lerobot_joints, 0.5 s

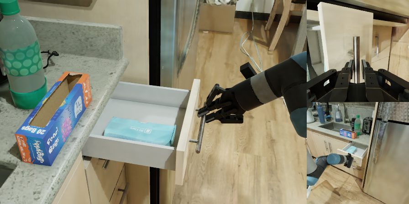R joints -240 -51 134 -192 -43 26, 505 -251 -85, 75 16 -64, -63 -13 -77, 17. Camera 327 478 511, 34 -73 -60, -91 -42 0
{"j1.pos": -240.4, "j2.pos": -51.1, "j3.pos": 133.8, "j4.pos": -192.4, "j5.pos": -42.9, "j6.pos": 26.2, "grip.pos": 20}

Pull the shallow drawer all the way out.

{"j1.pos": -244.2, "j2.pos": -52.7, "j3.pos": 136.9, "j4.pos": -189.7, "j5.pos": -41.6, "j6.pos": 20.8, "grip.pos": 20}
